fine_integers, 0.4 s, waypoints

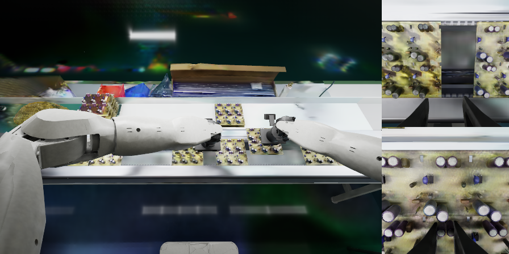R 579 -297 77, 25 -1 -97, 0 -100 1, 18. L 536 -15 102, 22 -1 -98, 0 -100 0, 36. Base. Head 0 58. Camera 161 58 861, 54 -1 -84, 0 -100 0
57930,-29685,7727,31062,-55,3945,1752,53589,-1477,10176,31180,-56,3410,3621,0,0,0,0,10098

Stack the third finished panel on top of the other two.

70178,-21052,8379,31075,-189,3879,0,53574,-1464,10167,31188,-51,3392,3696,0,0,-6,0,10098
